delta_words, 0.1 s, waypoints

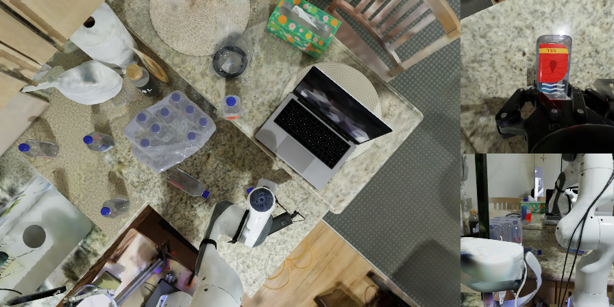R 114 1221 -157, 7 98 -20, -90 -2 -43, 60. Camera 1481, 0 100 5, 100 0 0

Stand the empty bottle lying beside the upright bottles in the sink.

R right 1 down 8 near 11 tipaway 2 ccw 4 close 40
